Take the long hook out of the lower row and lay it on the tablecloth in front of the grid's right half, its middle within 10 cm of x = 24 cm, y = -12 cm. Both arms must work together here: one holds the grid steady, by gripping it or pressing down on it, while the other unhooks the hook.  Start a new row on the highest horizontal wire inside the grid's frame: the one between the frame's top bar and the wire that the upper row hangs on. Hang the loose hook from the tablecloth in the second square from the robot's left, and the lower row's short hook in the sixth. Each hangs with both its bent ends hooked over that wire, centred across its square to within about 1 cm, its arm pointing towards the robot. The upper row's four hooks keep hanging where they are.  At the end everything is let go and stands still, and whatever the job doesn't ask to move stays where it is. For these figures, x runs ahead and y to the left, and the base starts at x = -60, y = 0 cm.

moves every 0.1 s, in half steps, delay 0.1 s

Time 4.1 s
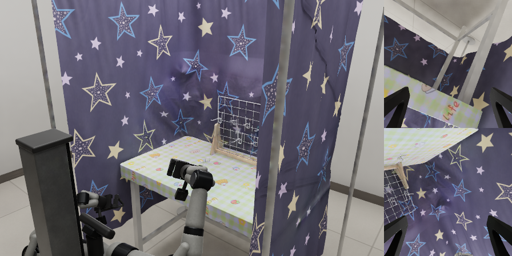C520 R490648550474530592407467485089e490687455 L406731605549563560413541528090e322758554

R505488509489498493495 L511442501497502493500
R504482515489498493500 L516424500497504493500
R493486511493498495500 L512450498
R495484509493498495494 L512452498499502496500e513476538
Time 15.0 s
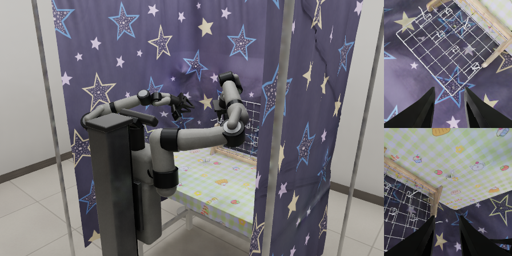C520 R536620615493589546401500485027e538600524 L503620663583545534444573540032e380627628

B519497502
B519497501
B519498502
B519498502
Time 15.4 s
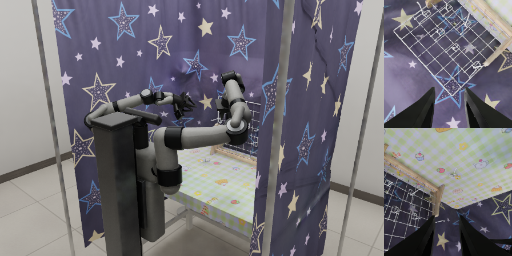C520 R539620619493589546401500484027e541600528 L506620667582545534444573540032e383627631

B519498502
B519497502
B519497502
B518497502
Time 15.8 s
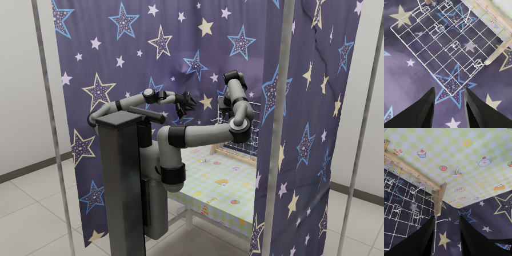C520 R542620623493589546401500484027e545600532 L508620671582545535444573540032e385627634

B518497502
B518498502
B519498502
B519497502
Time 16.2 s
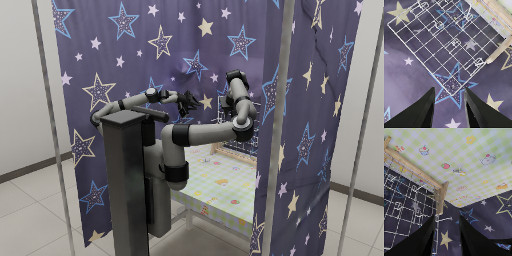C520 R545620627492589546401500484027e548600536 L511620675582545535443573539032e388627638

B519497501
B519497501
B519497502
B519498502
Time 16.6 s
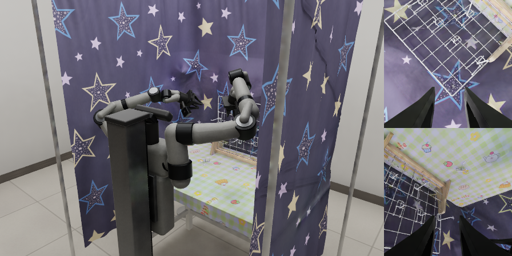C520 R548620631492589546401500483027e551600540 L514620679582545535443573539032e391627641

B519498502
B519498502
B519497502
B519497502
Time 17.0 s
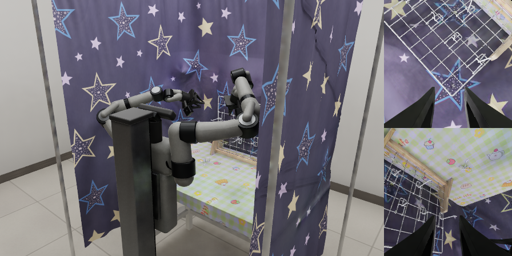C520 R551620635492589546401500483027e554600544 L516620683582545536443573539032e394627645

B519497502
B519497502
B519498502
B519498502
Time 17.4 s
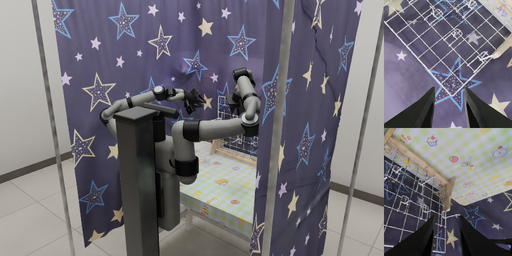C520 R554620639492589546402500483027e557600548 L519620687582545536443573539032e397627648

B514498501
B509498501
hold
hold
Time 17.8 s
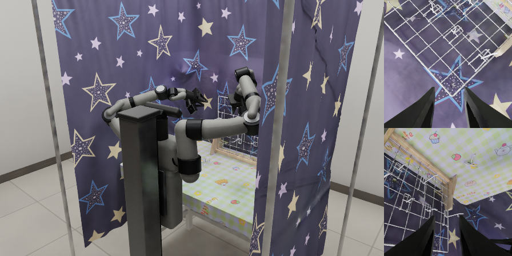C520 R556620642492589546402500482027e559600551 L521620690582545536443573539032e399627651

hold
hold
R497522514510512498500 L508496512494496492500
R498544528521522495500 L517494525490488485500
R504542531527530493500 L519498531487484485500
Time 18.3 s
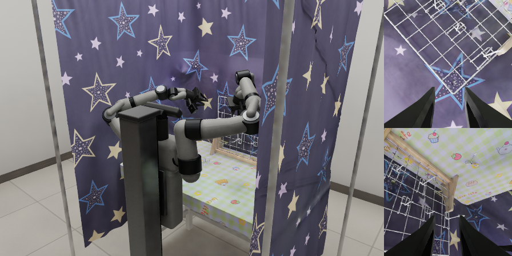C520 R555626645493587548401500487027e558598549 L522619691582542538445575536032e399626651

R506528530532530490500 L519502528485486486500
R498542528529526492500 L520500530486486483500
R501548529525528495500 L520500532486484483500
R502552530527528496500 L519502531486484483500
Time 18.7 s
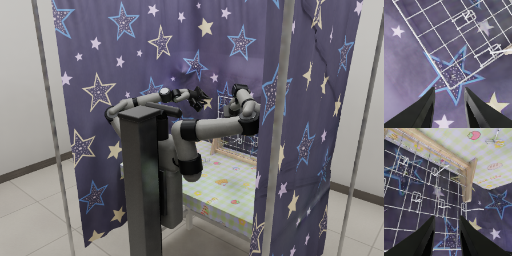C520 R555635652510575565400507507027e555597539 L526618697583536544451584524032e402626653

R499556530527528496500 L519498531486486483500e520478508
R501558529524528496500 L520500532487486485500e523474508
R503556529524528496500 L520494530487484485500
R499556530525526495500 L524488520489486484500
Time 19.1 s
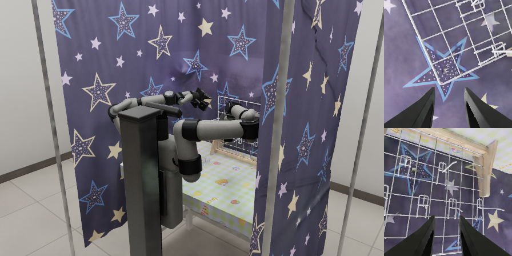C520 R555646659526561575404507528027e557601537 L529620705581531550459590510032e406623655

R496558529525526495500 L521490527489486484500
R492560535524526496500 L519498531487486485500
R492562537524526496500 L520502532486484483500
R490562541524522496500e524552576 L519498528487486485500e533478509
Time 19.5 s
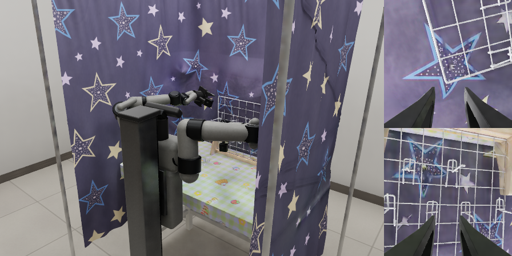C520 R556657666545544578412505548027e561609544 L533618710579525556469595500032e412621656

R490558538521518495500e516550576 L519498524488488486500e531476506
R497538531515516494500 L512496521492490491500
R495528528511512495500 L509490516494492492500
R497526524508508494500 L506494513495492493500
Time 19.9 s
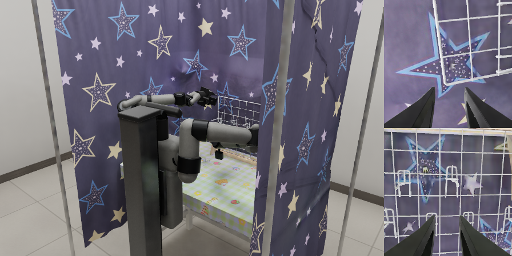C520 R555667673556531577419501559027e565619557 L536618714576523561477597492032e417619658

R499528520507508495500 L507496510495494493500
R500520514506508498500 L506498508495496493500
R499514513506506498500 L502502510495496496500e509482499
R500512510503504498500 L501502509495496496500e508480497
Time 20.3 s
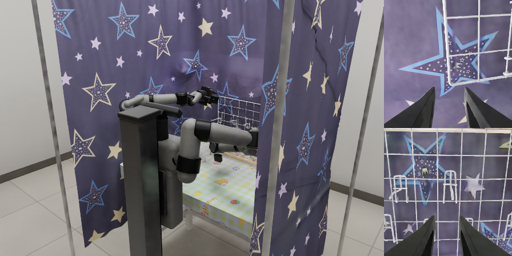C520 R555671676561526575422501562027e565625564 L537617716575521563482598489032e419618658

R501514509503504498500 L503496505
R501510509504504499500 L506494498
R500512507504506499500 L506494501498498497500
R502510506503506498500 L505492504
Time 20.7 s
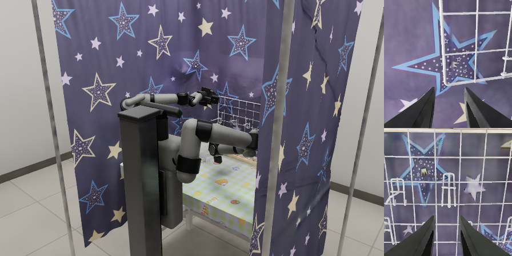C520 R555674678563522575423501564027e565628567 L537619717574521564483598487032e420616658

R499506503 L502492503
L499494503
L498496501
L498496501
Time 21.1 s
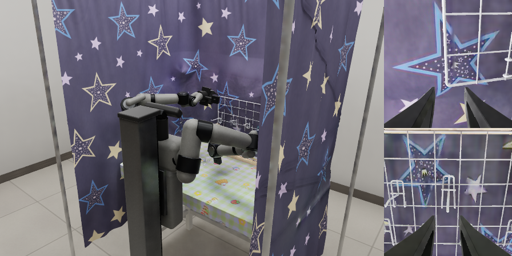C520 R555675679564521574424501565027e565630568 L538618717574521564484598487032e421616658

L500496500
L500494500
L499494503
L499496503
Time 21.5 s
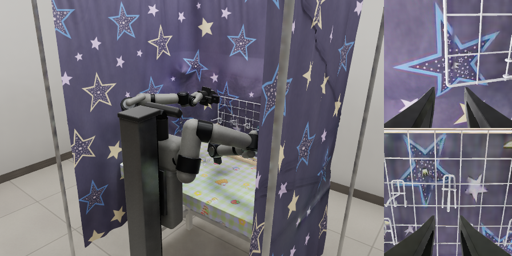C520 R555675679564521574424501566027e565630568 L538618717574521564484598487032e421616658

hold
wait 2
R513500518 L517502510
R524502535 L531504520500498500500
R518500529501498502500 L527504515
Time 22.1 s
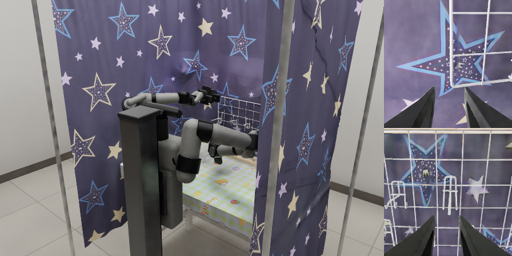C520 R558675681565521573425501566027e565630569 L539616719573519565486598487032e423615658

R509502523 L524516510
R512506521 L521516517
R516504523 L520512518e527486501
R507500514 L515510507e518484497
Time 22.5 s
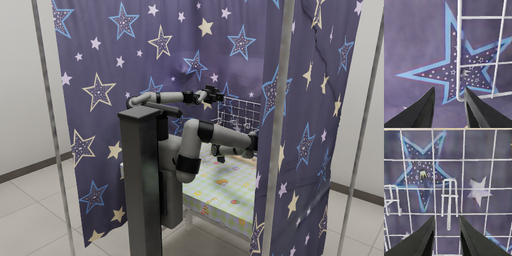C520 R561676685565520573425500566027e564632572 L544617722573519565486598487032e428614659

R504502512 L509508503
R505502514 L511490502
R507502514 L512492504
R505502514 L509498503
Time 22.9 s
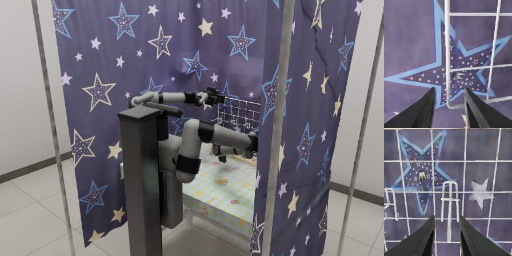C520 R563676688565520573425500566027e564633573 L546620724573521566485598486032e431613659

R505500514 L509500503
R506500513 L511502505
R503500508 L507502503
R499500506499498503492 L503502501498500501492
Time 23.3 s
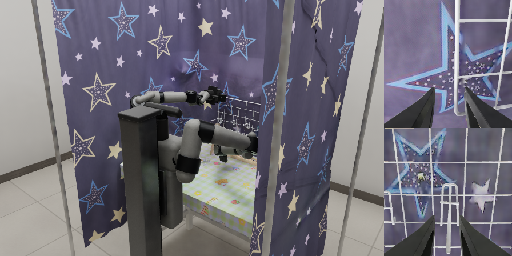C520 R565677690565520573425500566027e564634574 L548618724573520565485598487032e433613659

R498500504499498503492 L500502500498500501492
R498498504500498500486 L500502500500500500485
R498498501500498500488 L500502500500500500486
R497498502498498501491 L500502500501500502489
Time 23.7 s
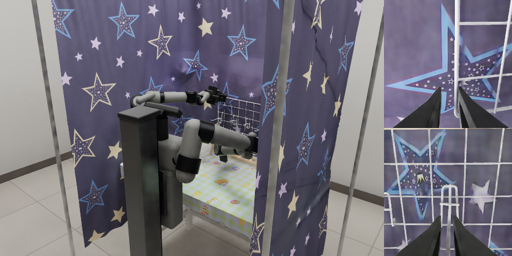C520 R565677690565521574425500566009e564634574 L548618724573520565485598487014e433613659

R498498501498498501495 L498500501501500502493
L498500501500500500495
hold
hold
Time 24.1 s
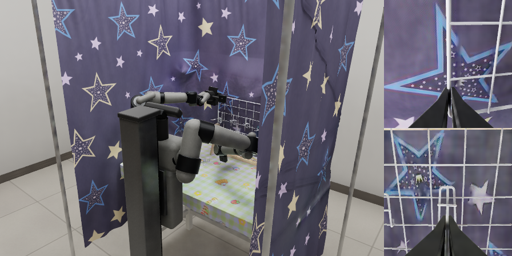C520 R565677690564521574424500565003e564634574 L548619724573521565485598486004e433613659

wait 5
R500488500
R500478500
R499474498
R500466500
R500464500
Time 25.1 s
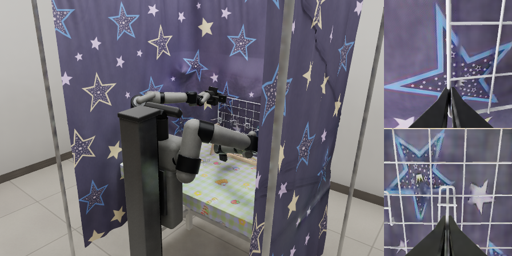C520 R564676690563523574424500565003e564632573 L548619724573521565485598486004e433613659

R499468498
R485480479
R470486460
R474500448503500515497
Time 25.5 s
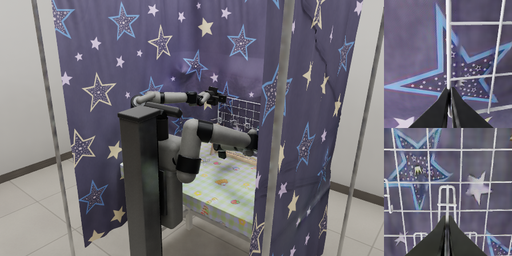C520 R561672687563523574423500564003e564630571 L548619724573521565485598486004e433613659

R488506448505498528497
R505514455505498535497
R510520462503496537497
R510520466503496537497
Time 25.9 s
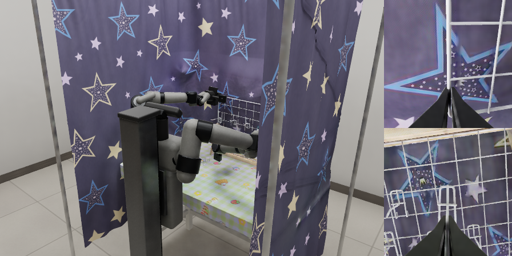C520 R557674678554533577423484562003e566628562 L548619724573521565485598486004e433613659

R510518466503498537497
R510518466503498537497
R510520466503496537497
R513518466503496537497
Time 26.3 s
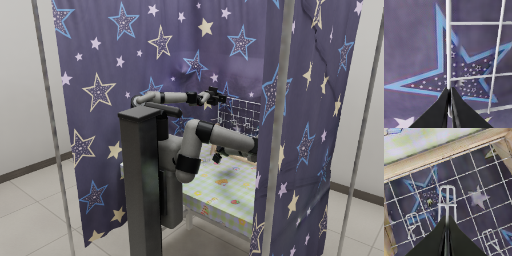C520 R557678672540545580428462558003e567628552 L548619724573521565485598486004e433613659

R510520466503496537497
R508520465503496537497
R508524465502496535497
R510522466502496535497
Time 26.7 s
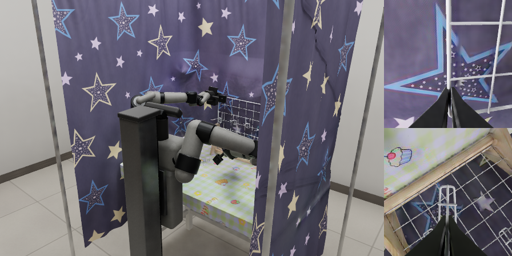C520 R558682665523552582439442554003e567627544 L548619724573521565485598486004e433613659

R509520467502496535497
R508520465502496535497
R510522466502496535497
R513524466501496536497
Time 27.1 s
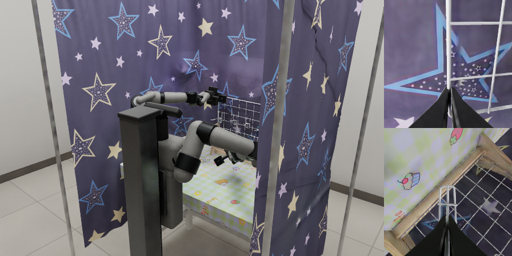C520 R557686659504553584454426549003e567626538 L548619724573521565485598486004e433613659

R515524465501496536497
R512522468502496535497
R510524466502496535497
R509528472501496529497
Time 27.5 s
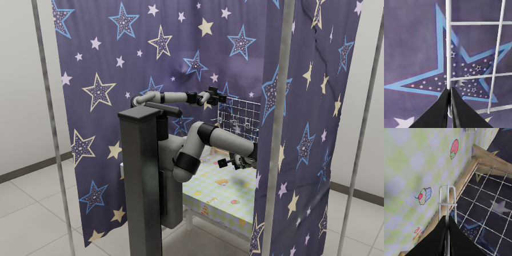C520 R558690653486551585474415546003e566626534 L548619724573521565485598486004e433613659

R511530478499498520497
R507526485500500517497
R503518491501500512497
R504516495
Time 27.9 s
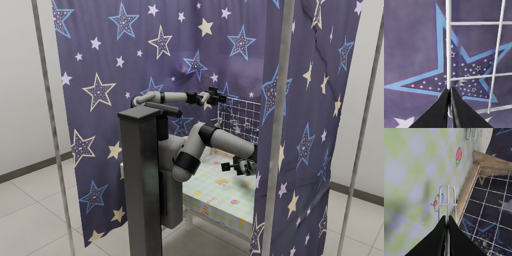C520 R559695648477548585487412546003e566628534 L548619724573521565485598486004e433613659

R501514502
R501514502
R501516502
R503516501
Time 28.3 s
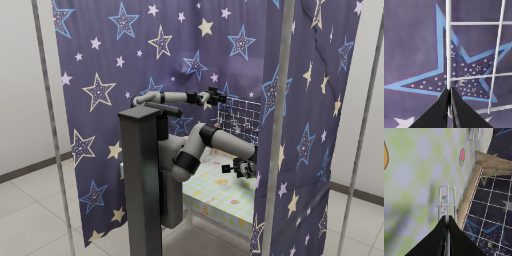C520 R559698648476547585488412545003e567630534 L548619724573521565485598486004e433613659

R503516501
R503510501
R503506501
hold
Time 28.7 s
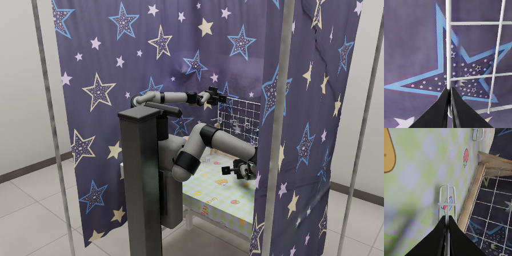C520 R559700648476547585488412545003e567631535 L548619724573521565485598486004e433613659

hold
hold
hold
hold
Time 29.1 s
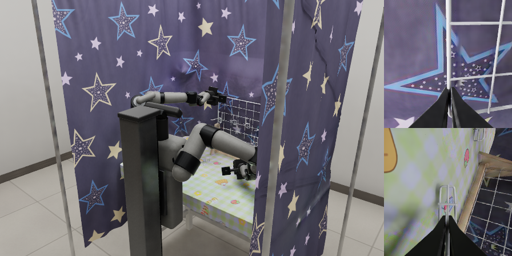C520 R559700648476547585488412545003e567631535 L548619724573521565485598486004e433613659

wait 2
R500498500500500500514
R500498500500500500513
R500498500500500500510
hold
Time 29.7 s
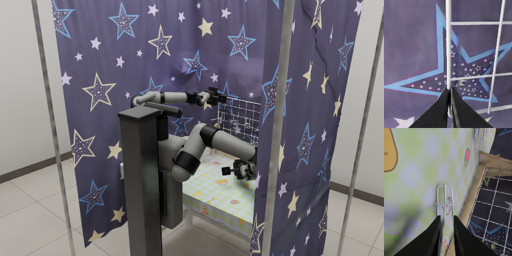C520 R559700648476547585488412545014e567631535 L548619724573521565485598486004e433613659

hold
hold
R507498475
R514496449
R519490433498500497500
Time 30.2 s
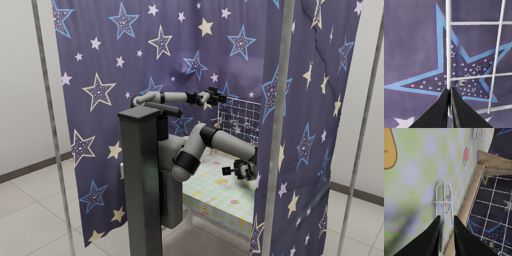C520 R560700646477546586487411544014e566630534 L548619724573521565485598486004e433613659

R514484432498500494500
R509454460498504480507
R509432484497506468507
R510430508498506462506
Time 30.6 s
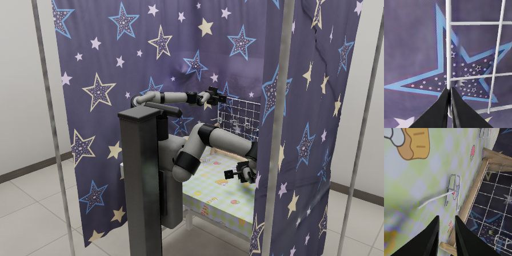C520 R562696635482550585481414546019e562622527 L548619724573521565485598486004e433613659

R512446514498506462500
R511464516495506465500
R509468520495506465500
R512470528499506464500
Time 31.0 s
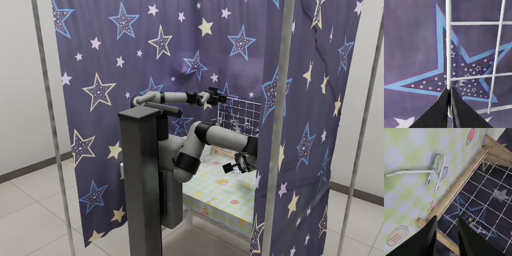C520 R565686639500553585460422549022e559616524 L548619724573521565485598486004e433613659

R509474530499506464500
R504480531498506465500
R506476533498506465500
R507476534498506465500
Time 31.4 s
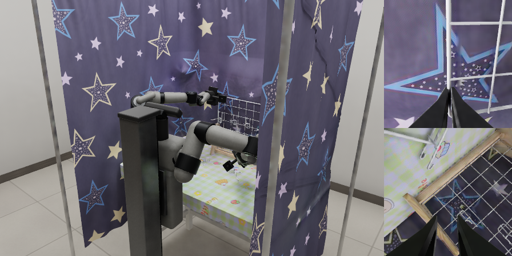C520 R569681644519552584443436552022e560616526 L548619724573521565485598486004e433613659

R507478531498506465500
R504478534499506467500
R506476533499506467500e508498536
R507476534498506465500e506494540
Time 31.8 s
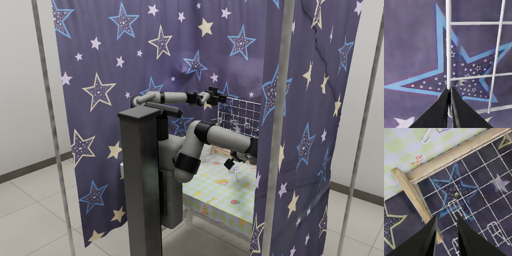C520 R571678651535546582432453556022e563619530 L548619724573521565485598486004e433613659

R513466537498506462500
R510462539501504463500
R510478532498506465500
R514486534498508465500
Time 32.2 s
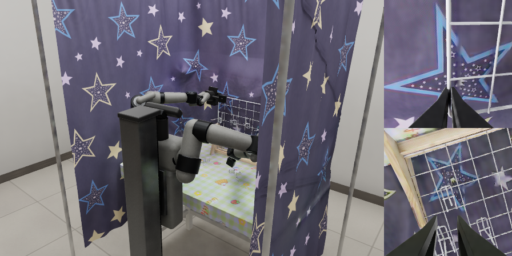C520 R574673658549536580424473559022e564620538 L548619724573521565485598486004e433613659

R515482539498506465500
R507490524498504480500
R506500520496504488500
R513506518495504489500
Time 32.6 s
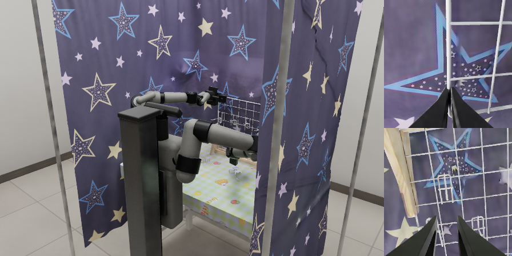C520 R577670664558526577423487562022e566622545 L548619724573521565485598486004e433613659

R514506520495504489500
R509504516496504491500
R507502514495502493500
R508502512497502495500
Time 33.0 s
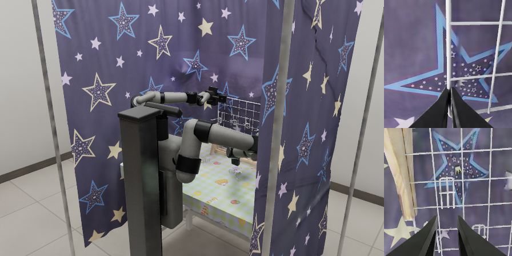C520 R579672668561524575423494564022e567624549 L548619724573521565485598486004e433613659

R510500510498504494500
R508500512497504492500
R507502510495502493500
R505500504
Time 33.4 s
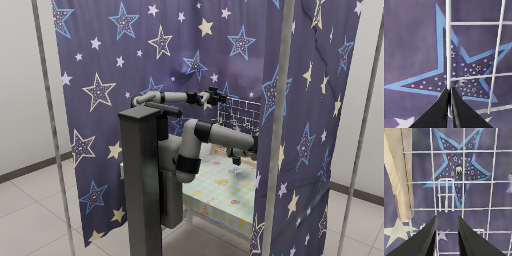C520 R581672670563522574424498565022e567625552 L548619724573521565485598486004e433613659

R503498501
hold
hold
R504496499
R504496499
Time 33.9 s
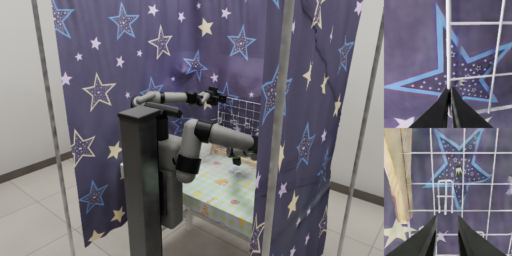C520 R581673670563523574424499565022e567625552 L548619724573521565485598486004e433613659

hold
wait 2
R512500514
R522502524502500499500
R515500519
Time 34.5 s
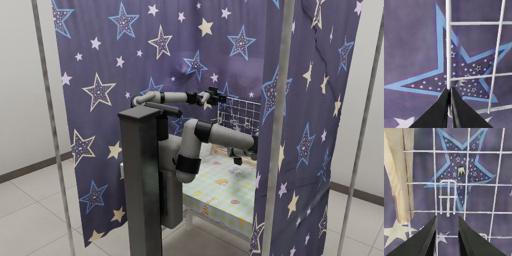C520 R583672672565521573425501566022e567626553 L548619724573521565485598486004e433613659

R506508515
R508510519
R511508519
R502506510
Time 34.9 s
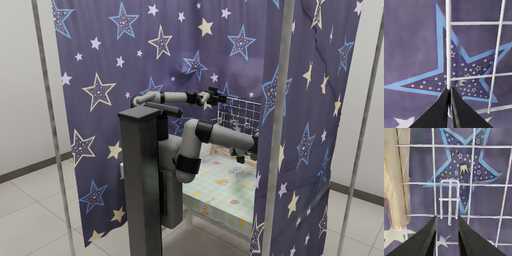C520 R587672676565520573425501566022e567627556 L548619724573521565485598486004e433613659

R500506507
R504506509
R506506513
R504508512
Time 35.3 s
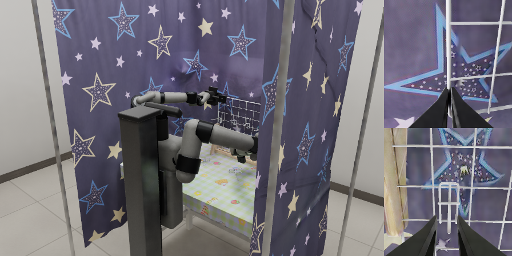C520 R588672677565520573425501566022e567628558 L548619724573521565485598486004e433613659

R504508512
R500506507499498503477
R498504501501498502477
R496502501501498502491
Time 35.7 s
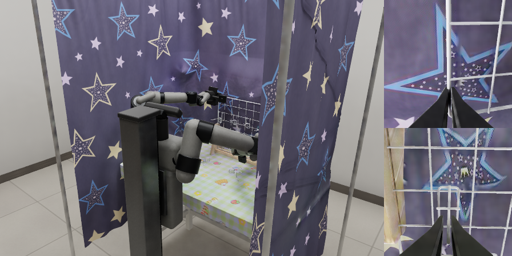C520 R589673679565520573425501566006e567629559 L548619724573521565485598486004e433613659

R496504501
R496506501
R496504501
R496504501
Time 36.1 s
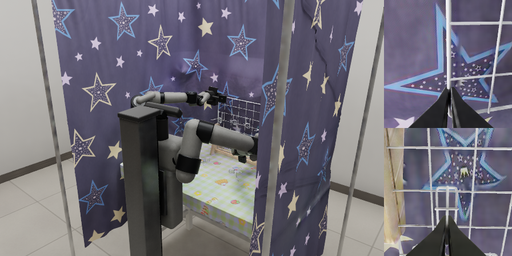C520 R589673679565520574425500566002e567629559 L548619724573521565485598486004e433613659

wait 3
R499490498
R499480498
R502470499
R502468499
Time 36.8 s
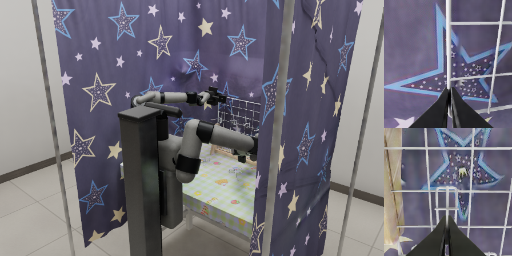C520 R589673679564521574424499566002e567629559 L548619724573521565485598486004e433613659

R501466497
R499464498
R484470480
R471476462
